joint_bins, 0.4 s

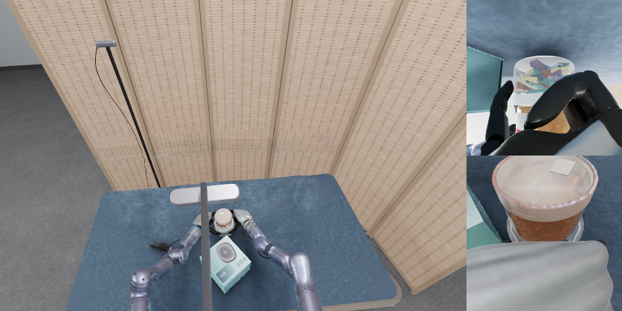R joints 67 -109 39 -36 -28 13 -29, 580 -9 60, -4 79 -62, 100 6 0, 90, tips -16 73 139, -23 148 146, -31 82 98, -43 82 79, -60 84 69. L joints -63 -108 -37 -42 65 16 -4, 577 54 57, 6 -79 -61, 100 7 1, 88, tips 1 69 143, 8 142 155, 20 80 97, 33 81 78, 48 86 68. Camera -64 -26 1221, 71 -1 -71, -4 -100 -2

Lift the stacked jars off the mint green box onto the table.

126 116 151 146 95 117 136 199 128 128 128 128 128 128 128 128 128 128 128 128 128 128 128 126 120 127 144 161 128 96 199 128 128 128 128 128 128 128 128 128 128 128 128 128 128 128
